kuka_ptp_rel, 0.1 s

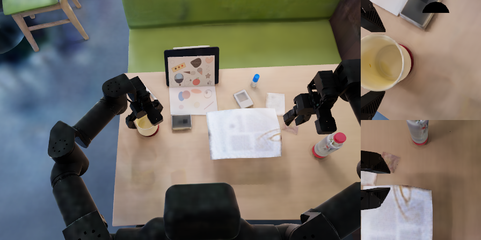R joints -98 -66 99 -68 -1 -85 89, 415 -406 202, -1 0 -100, 1 100 0, 29. L joints -75 34 -83 -68 -17 -23 -83, 507 169 56, 1 0 -100, -51 86 -1, 108. Camera 23 31 1175, 40 -1 -92, -5 -100 -1

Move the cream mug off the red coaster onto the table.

R: GRIP(29.6)
L: PTP_REL {A1 0.07, A2 -0.06, A3 -0.02, A4 0.12, A5 -0.10, A6 0.05, A7 0.17}
L: GRIP(104.8)
